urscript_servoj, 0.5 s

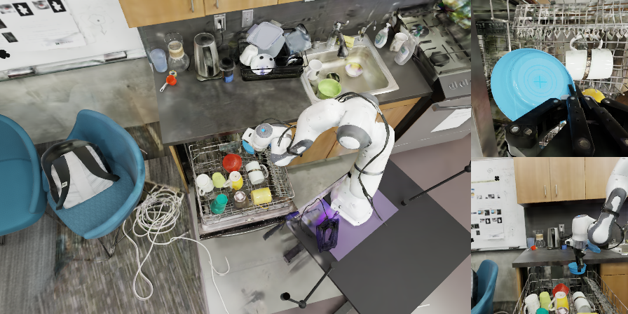R joints 28 11 -1 -141 -26 159 -16, 461 223 -14, 20 -9 -98, -90 39 -22, 3. Camera -90 767 1436, 36 -27 -89, -60 -80 0
servoj([0.4910, 0.1990, -0.0244, -2.4554, -0.4550, 2.7719, -0.2783])
rq_move(247)

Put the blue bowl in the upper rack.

servoj([0.5326, 0.4755, -0.1118, -2.3489, -0.5859, 2.9534, -0.1529])
rq_move(255)
